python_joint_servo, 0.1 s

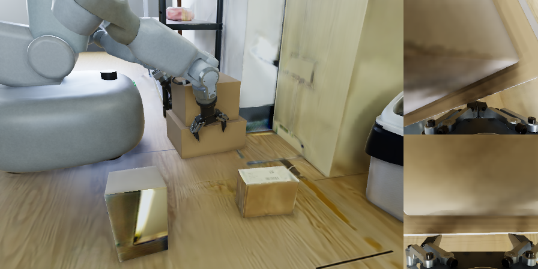R joints -35 43 -25 77 -15 -6 -43, 445 -227 77, 22 35 -91, 96 9 26, 97. L joints 57 -74 13 -86 68 21 42, 423 -1 81, 51 -25 -83, -80 24 -56, 0. Camera 159 -1120 507, 25 88 -41, 96 -27 1
right.servo_j([-0.618, 0.746, -0.443, 1.347, -0.268, -0.099, -0.749])
right.gripper.move(0.097)
left.servo_j([0.996, -1.286, 0.226, -1.509, 1.184, 0.369, 0.733])
left.gripper.move(0.000)

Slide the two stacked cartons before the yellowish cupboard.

right.servo_j([-0.650, 0.715, -0.397, 1.331, -0.252, -0.030, -0.741])
left.servo_j([0.957, -1.344, 0.265, -1.471, 1.194, 0.346, 0.742])
